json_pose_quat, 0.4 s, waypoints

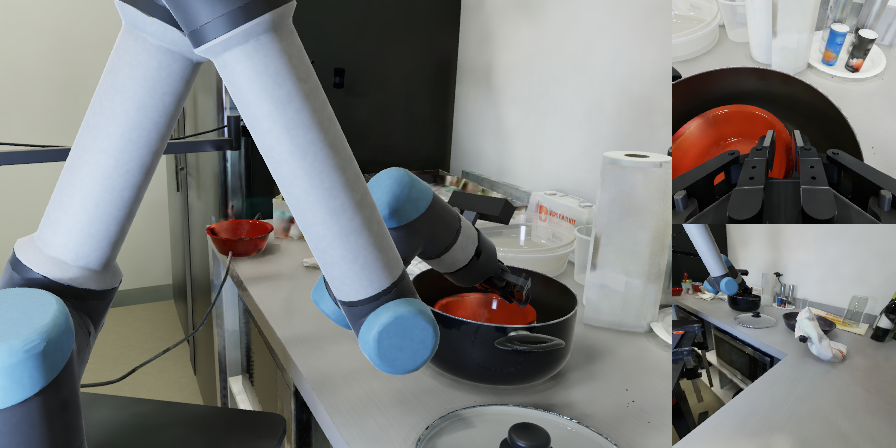R 529 -360 117, 68 -42 -61, -48 -88 7, 17. Camera -318 -477 455, 87 41 -27, 43 -90 0
{"arm": {"position": [0.529, -0.360, 0.117], "rotation": [0.139, 0.872, -0.207, 0.422], "gripper": 0.017}}

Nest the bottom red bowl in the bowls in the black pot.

{"arm": {"position": [0.496, -0.329, 0.159], "rotation": [-0.032, 0.881, -0.237, 0.409]}}
